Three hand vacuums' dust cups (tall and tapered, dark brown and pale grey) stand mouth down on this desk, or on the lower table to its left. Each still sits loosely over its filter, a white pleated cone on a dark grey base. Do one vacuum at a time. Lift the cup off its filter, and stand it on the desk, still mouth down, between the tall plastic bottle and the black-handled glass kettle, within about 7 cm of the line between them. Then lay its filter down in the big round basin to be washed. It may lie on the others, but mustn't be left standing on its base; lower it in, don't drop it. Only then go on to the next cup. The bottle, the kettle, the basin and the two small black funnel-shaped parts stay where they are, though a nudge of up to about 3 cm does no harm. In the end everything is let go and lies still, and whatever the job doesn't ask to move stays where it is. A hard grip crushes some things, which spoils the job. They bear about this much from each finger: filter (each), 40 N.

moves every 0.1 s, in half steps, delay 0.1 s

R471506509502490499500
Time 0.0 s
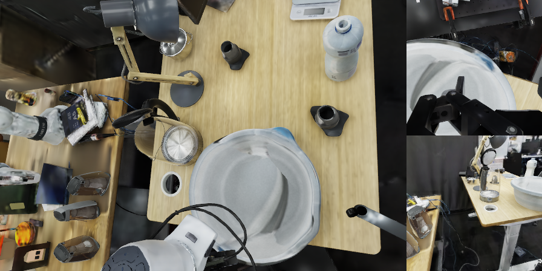C562 R439651209488598483404484475089e462560105

R444512515505480496500
R427514520507474496500
R411518525508470498500
R406520528508468498500
R404522529508466500500
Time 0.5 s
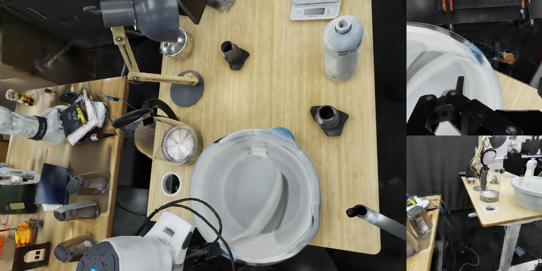C562 R428653211494599485409488461089e463558109

R401520532510464499500
R400518534510464499500
R400516534508464500500
R400516534508464500500
R398516535509464502500
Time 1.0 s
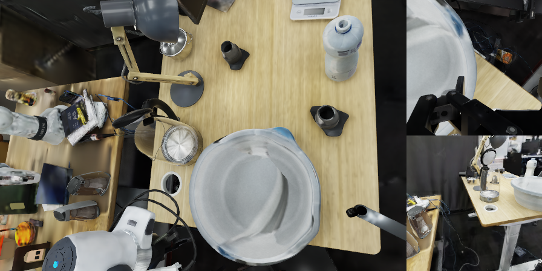C562 R411657215499600491419494441089e461555118

R398518535509464502500
R396518536507464502500
R396518536507462502500
R394518536507462502500
R394518536507464504500
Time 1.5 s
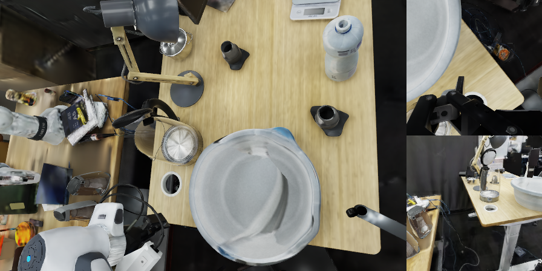C562 R393660220501600497435498424089e455552129

R394518536509464503500
R396520536509464503500
R396520536509462503500
R396520536509462503500
R398518537509462503500
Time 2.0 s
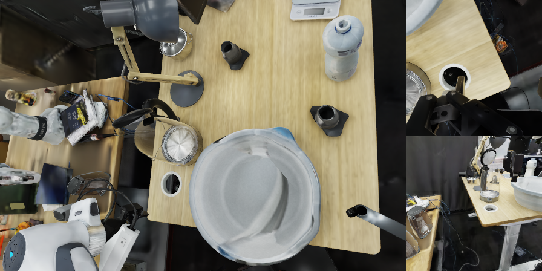C562 R375663224499600503453502412089e446551139

R398518537509462503500
R397520539509462503500
R397520539509462503500
R397520539511460503500
R397520539511460503500
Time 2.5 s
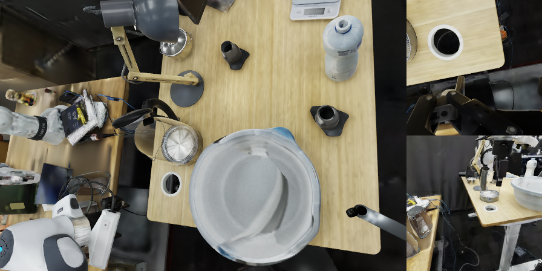C562 R357667229495600507474505404089e437552148

R397520539511460503500
R397520539510460505500
R395520540510460505500
R395520540510460505500
R395520540511462507500
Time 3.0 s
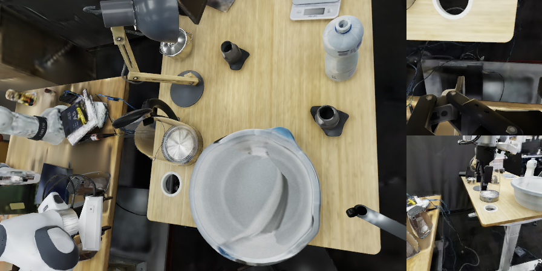C562 R340670234490599510497510401089e427555156

R393520541511462507500
R395520538509460508500
R393520539509460508500
R393520539509460508500
R390520537507462510500
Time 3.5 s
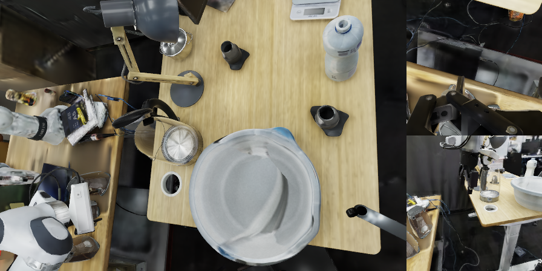C562 R322673238483598512520515403089e418560164

R390522537507462510500
R390522537505460511500
R390520537503460511500
R389520540503462511500
R389520540502462514500
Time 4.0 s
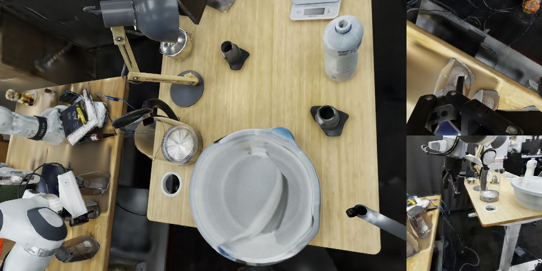C562 R304677243477597511542520412089e409568173

R389520540502462514500
R388520538500462515500
R390520537500462515500
R396518536498464513500
R421514528497472509500
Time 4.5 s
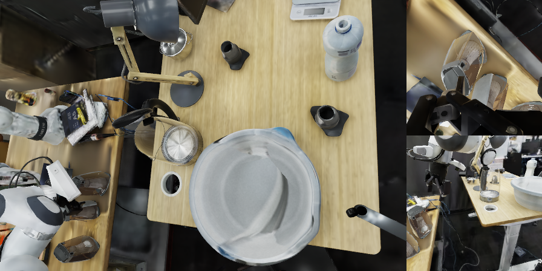C562 R286681248468594507560526424089e401579181

R432512525496476507500
R441508520495478506500
R447506518495480506500
R455504516495482506500
R462504513495486506500
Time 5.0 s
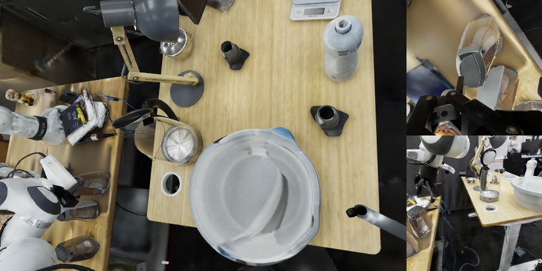C562 R276683251464593503568528433089e396589187

R468504512495488504500
R474502510495488504500
R475502508497488503500
R477502507497488503500
R479502506497490503500
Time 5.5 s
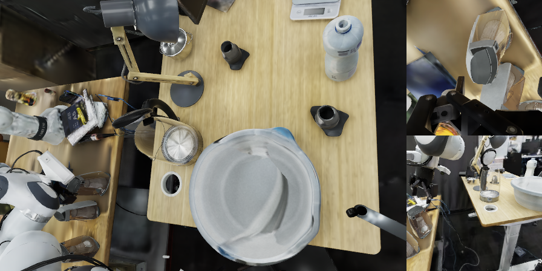C562 R271684252462593501571530437089e394594189

R485502505496492501500
R491500505496494501500
R494500502
hold
hold
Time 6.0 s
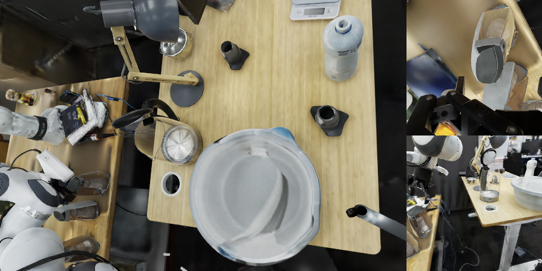C562 R269684253461592500572530438089e393597190

hold
hold
hold
hold
hold
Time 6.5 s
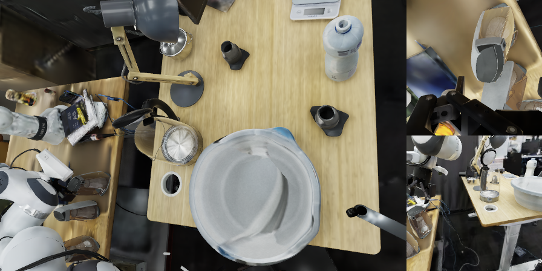C562 R269684253462592498574529439089e393598190

hold
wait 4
R499506502
R495514504
R481540508
R470564511499502498500
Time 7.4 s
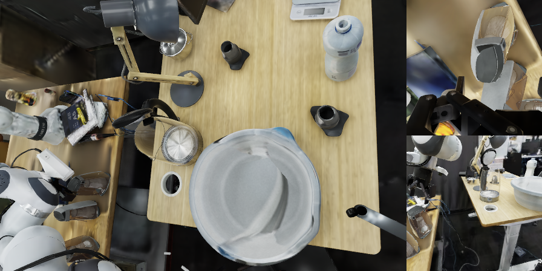C562 R269685253461592497573529439089e392600191

R460584514
R453592512
R452592513
R458574513
R467558514508500498500
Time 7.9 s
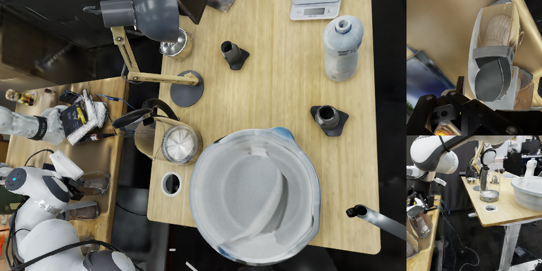C562 R263701252461592494573527437089e387613192

R477532515508500498460
R486514515510500497460
R492504515510500497460
R497500511509500495460
R498500509509500495460
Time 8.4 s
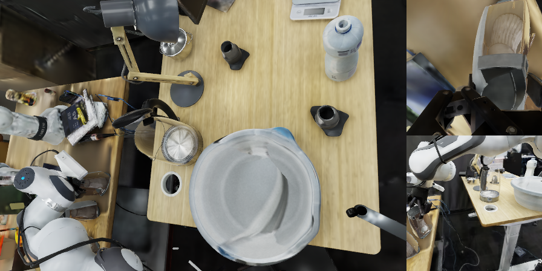C562 R261704253460591494572528437061e384621191

R500502508509500495460
R500502506507500496460
R502504506505502496460
R502504506
R503504503
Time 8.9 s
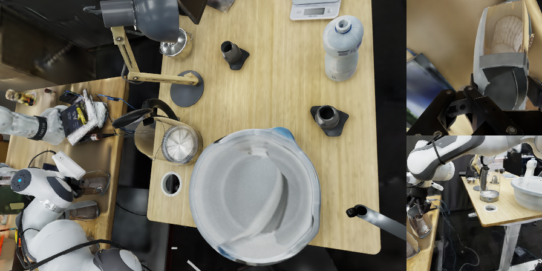C562 R260704254461592497574529439060e384621190

R503504503
R502504501
R502484499
R500466500
R500422500
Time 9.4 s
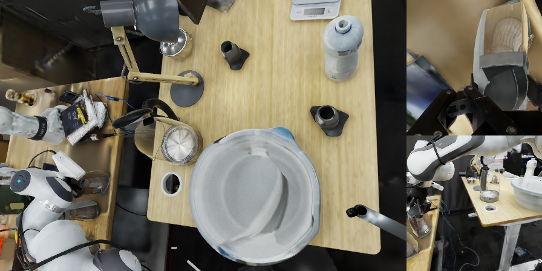C562 R260704255462592498573529438060e384620190

R501378498
R501342496
R503324491
R506366486
R506416484
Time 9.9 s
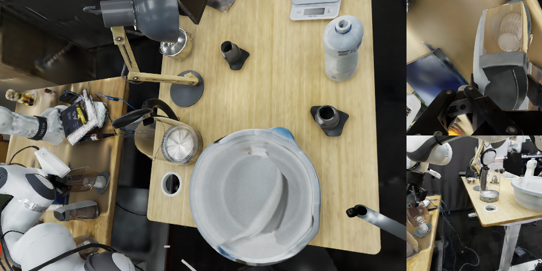C562 R260682257462592499572530438060e384615190

R505462482
R504488484
R504492484
R502490485
R502490487
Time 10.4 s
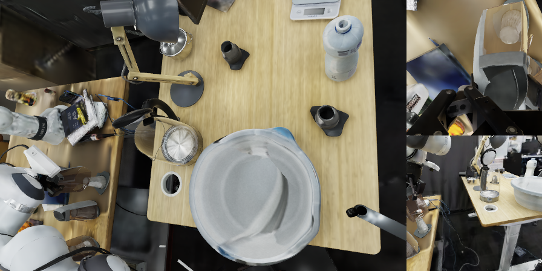C562 R260679256462593499573529438060e385612189

R502488487
R501488489
R502488491
R503492495
R503498497
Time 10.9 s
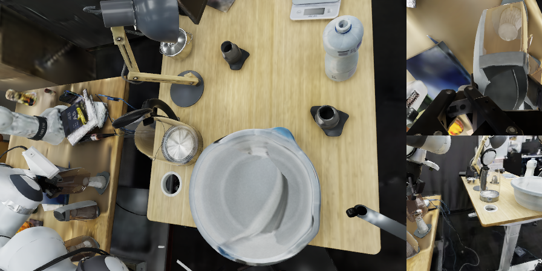C562 R260677254462593498573529438060e385610189

hold
hold
hold
hold
R496498501
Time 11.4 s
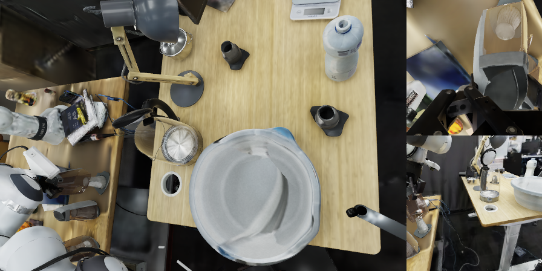C562 R261678254462593497573528437060e387607189

R496498501
R497498503
R497498503
R497498503
R529478498
R558456493
R596434486
R625420477
R643416469
R654426458501496496490
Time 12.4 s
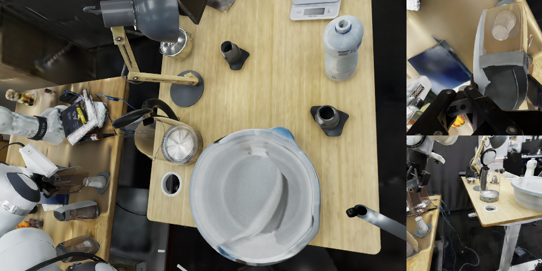C562 R271665256459591498571530437060e396592188

R659440452500496494490
R658444455
R642446464
R625448471
R608450478
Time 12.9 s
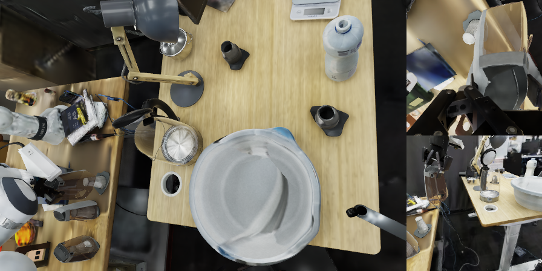C562 R297653250462592495573527437060e414570180

R597452483504504501490
R592452487504506501490
R591450489504508501490
R591448489504514501490
R591446491502522501490
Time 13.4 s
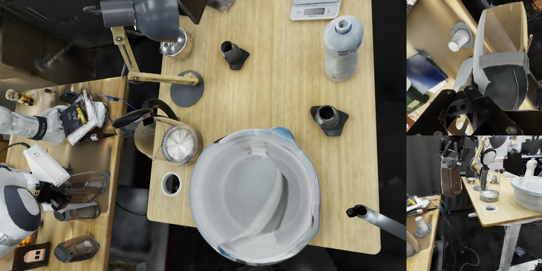C562 R315646248463593497570526434060e424560169

R592446493502526499490
R593446495502530499490
R594446499502532499490
R594446499502534499490
R592448501502534499490
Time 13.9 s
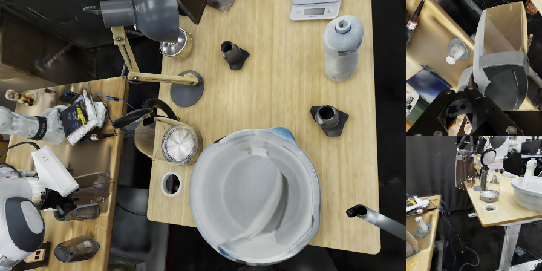C562 R332639247464593503559526423060e432554156

R592448501502534499490
R590448502500534500490
R591448504501534502490
R592448506499532502490
R592448506498532501490
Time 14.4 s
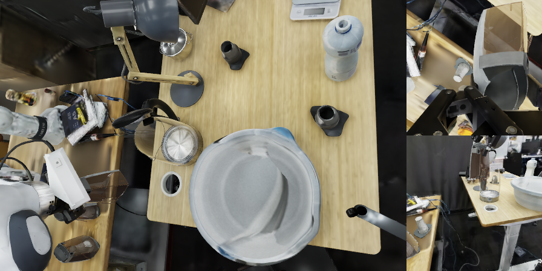C562 R350634249466593511542526413060e437551143

R590450508498532501490
R589450511498532501490
R588452513498532501490
R589454517498532501490
R588456521500532500490
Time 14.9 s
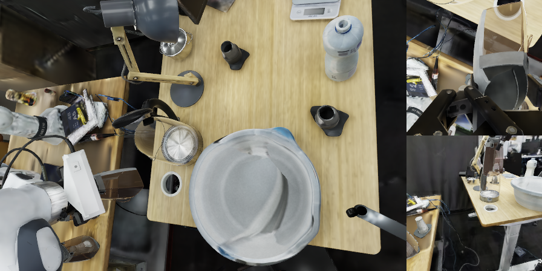C562 R368629251468593517523525406060e441551134

R589458523500532500490
R588460528499532498490
R589462532499532498490
R590462535501532496490
R588466542501532496490
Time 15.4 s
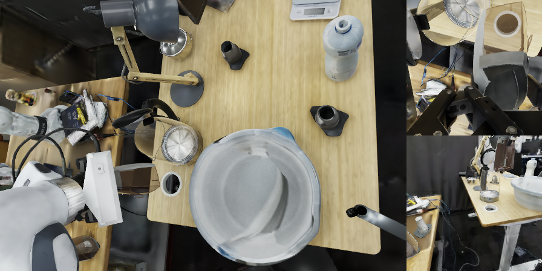C562 R385625256471593522504524403060e443551129

R587468547501532496490
R586470551501532496490
R584474558501526496490
R580476566501520496490
R576478573501516498490
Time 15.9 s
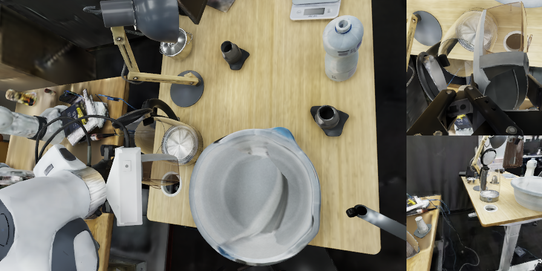C562 R402624263476593527486524404060e443551129

R568486586501510498490
R561492599
R557498606
R549508615
R543516623503496495490
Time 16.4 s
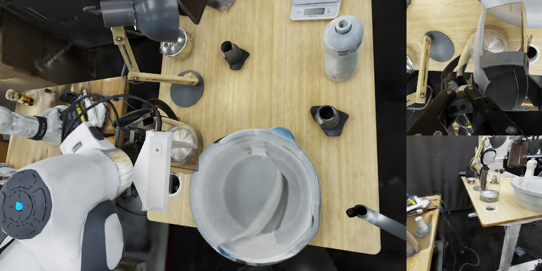C562 R414626272477593527480523405060e444551136

R536522627505496494490
R526530628505496494490
R519538626505496494490
R514544623505496494490
R506552617505496494490
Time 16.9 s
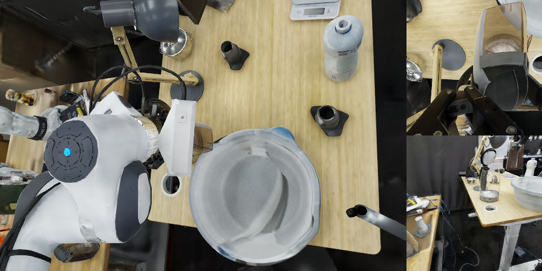C562 R420634287477594527480522405060e444552151

R501558615505496494490
R498562609505496496490
R493568600505496496490
R488574593505496496490
R485576588505494496490
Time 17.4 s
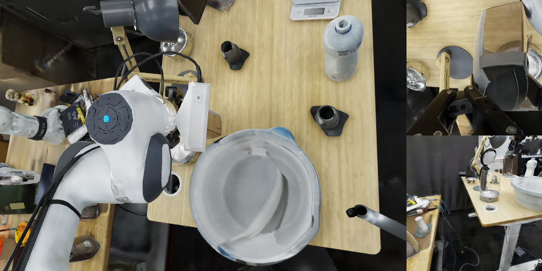C562 R421648298478594526480522405060e444555166

R480580579505494496490
R475584570506494498490
R472586565506496498490
R473588554506496500490
R472584546506496500490
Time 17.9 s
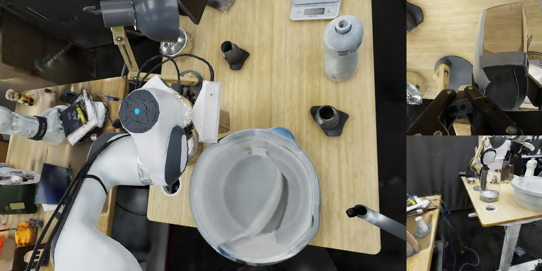C562 R420666304479594526481522404060e443560177

R474576539506496500490
R477562534506496500490
R480552531506496500490
R480540529506496500490
R481534527506496500490
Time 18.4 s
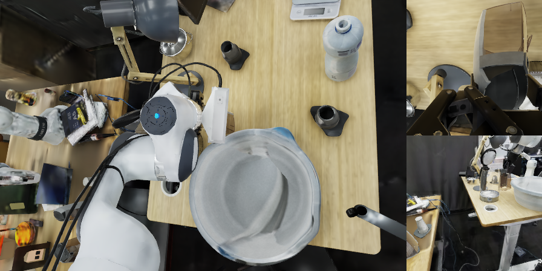C562 R419679306479594526481522404060e442564184

R481528527506496500490
R481520527506496500490
R483516526506496500490
R483516526506496500490
R483516526506496500490
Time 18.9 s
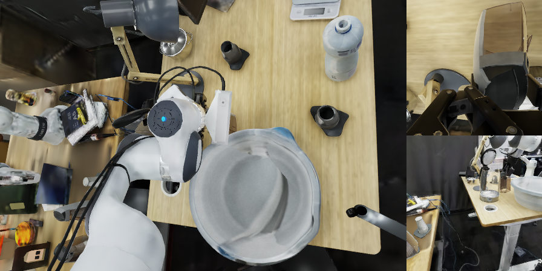C562 R419683306479594526481522404060e442566186

R483514526504496501490
R483514526504496501490
R483512526506496500490
R483506528506496500519
R483506526506496500519
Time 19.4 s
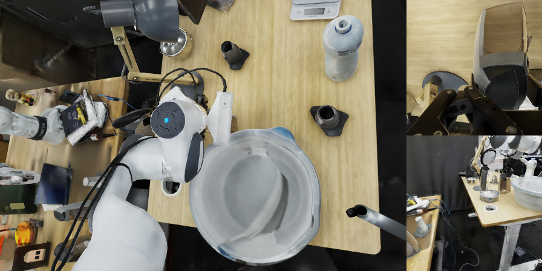C562 R419685306479594526481522404060e442566187

R483504526504496499519
R483504526504496499512
R482506524504496499500
R482506524504496499500
R484506524504496499500
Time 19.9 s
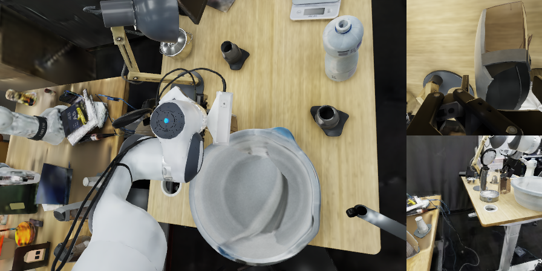C562 R419685306479594527481523405079e442567188

R488506522
R494504516
R501502510
R503500503
R504498499
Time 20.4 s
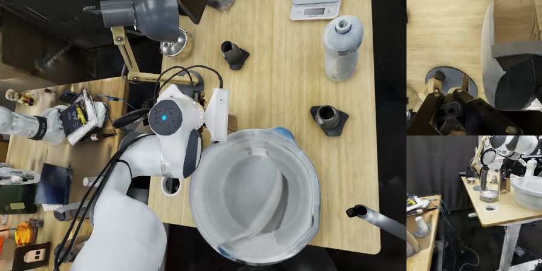C562 R417686309478593528482524405079e441568190

R505498496
R505498496
R505498496
R505498496
R505498496
R505498496
R503498497
R503498497
